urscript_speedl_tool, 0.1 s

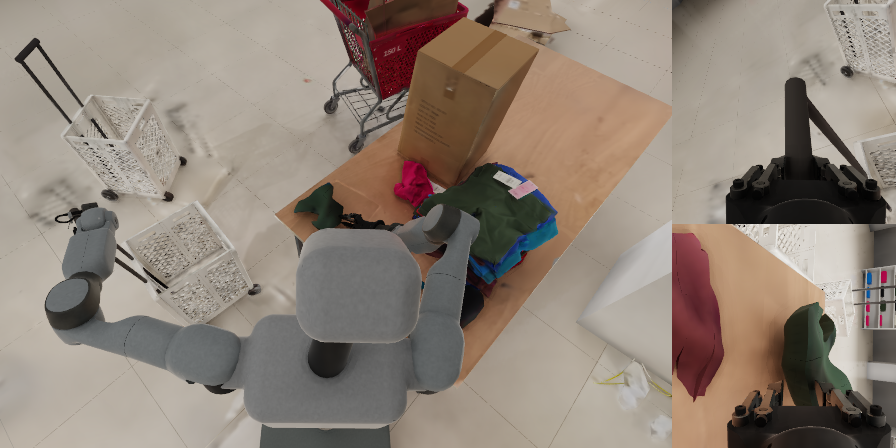R 50 1233 801, -69 47 56, -36 -88 30, 37. L -860 1107 654, -66 67 33, 71 42 57, 30. Camera 1287, 2 85 53, 100 -2 0

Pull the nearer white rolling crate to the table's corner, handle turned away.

speedl(in_tool([-0.003, 0.008, -0.002, -0.01, -0.01, -0.02]), a=5) # right
rq_move(255) # right
speedl(in_tool([0.108, -0.009, 0.102, -0.30, 0.19, 0.33]), a=5) # left
rq_move(255) # left
